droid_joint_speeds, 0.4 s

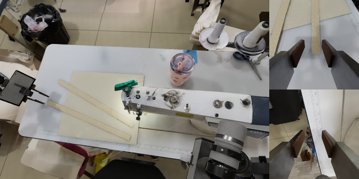R joints 147 -81 -120 -115 68 148 -4, 293 -273 85, 1 0 -100, 98 -19 0, 33. L joints -118 -60 105 -103 -78 110 66, 462 438 55, -15 -56 -81, -96 27 0, 32. Camera 328 -140 781, 30 17 -94, 14 -98 -13

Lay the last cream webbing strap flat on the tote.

[0.06, 0.05, -0.08, 0.00, 0.12, -0.07, 0.10, 0.55, -0.42, 0.14, 0.16, -0.05, 0.14, 0.25, -0.51, 0.55]
